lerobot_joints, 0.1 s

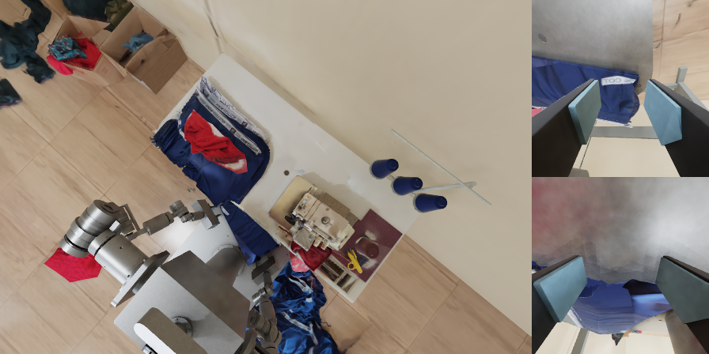R joints 103 -112 104 -1 -88 -7 0, 136 -151 -332, 17 27 -95, -97 24 -10, 70. L joints 88 82 115 53 -20 -35 4, 180 224 -263, 25 -18 -95, 28 95 -11, 44. Camera 369 26 1308, 9 7 -99, 63 -78 0
{"right_j1.pos": 103.2, "right_j2.pos": -112.1, "right_j3.pos": 103.6, "right_j4.pos": -1.3, "right_j5.pos": -88.3, "right_j6.pos": -6.7, "right_j7.pos": 0.5, "right_grip.pos": 85, "left_j1.pos": 87.8, "left_j2.pos": 82.0, "left_j3.pos": 114.7, "left_j4.pos": 52.6, "left_j5.pos": -19.7, "left_j6.pos": -34.7, "left_j7.pos": 4.2, "left_grip.pos": 53}

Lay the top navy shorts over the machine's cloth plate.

{"right_j1.pos": 103.2, "right_j2.pos": -112.1, "right_j3.pos": 103.6, "right_j4.pos": -1.4, "right_j5.pos": -88.3, "right_j6.pos": -6.7, "right_j7.pos": 0.5, "right_grip.pos": 85, "left_j1.pos": 86.9, "left_j2.pos": 81.8, "left_j3.pos": 115.2, "left_j4.pos": 51.2, "left_j5.pos": -21.4, "left_j6.pos": -33.9, "left_j7.pos": 5.5, "left_grip.pos": 54}
